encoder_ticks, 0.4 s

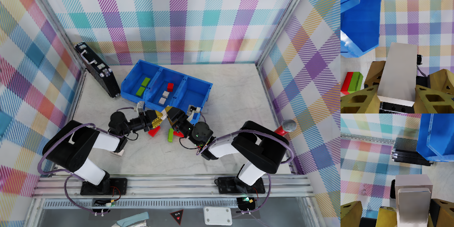R joints 51 96 25 75 5 82, 280 15 185, 70 71 6, 14 -6 -99, 70. L joints -25 93 19 74 46 -89, 269 49 164, 33 -94 -1, -1 -1 100, 33. Camera -109 -2 852, 50 1 -87, -1 -100 -1
2623,3142,2329,2903,2105,2978,70,1768,3110,2268,2889,2577,1039,33

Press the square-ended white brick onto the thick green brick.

2617,3174,2347,2894,2099,2963,63,1768,3111,2268,2889,2576,1039,0
